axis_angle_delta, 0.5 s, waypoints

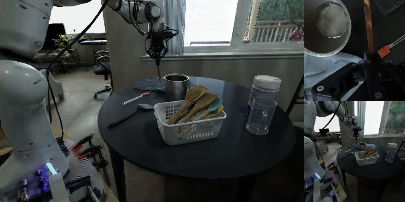R 689 146 242, 0 -3 -100, -79 61 -2, 10. Camera -1 -569 499, 59 67 -46, 74 -68 -3

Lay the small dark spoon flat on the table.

position: -5.7 2.8 -10.3; rotation: -0.10 0.23 -0.97 39.1; gripper: 0.0
